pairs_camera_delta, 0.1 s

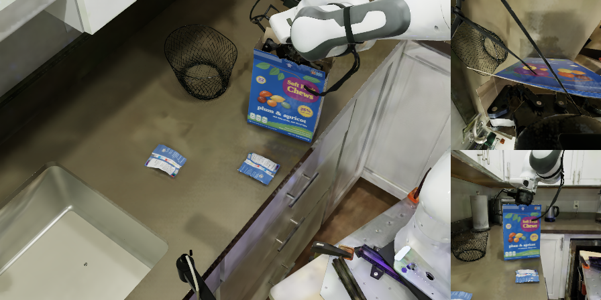R 123 -155 1415, -30 56 78, 89 46 1, 68. Camera 1202, 0 -58 -81

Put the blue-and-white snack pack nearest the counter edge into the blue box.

position x=+6 y=-50 z=-58 rotation rx=-0.2 ry=+1.0 rz=-0.4 grip=-1
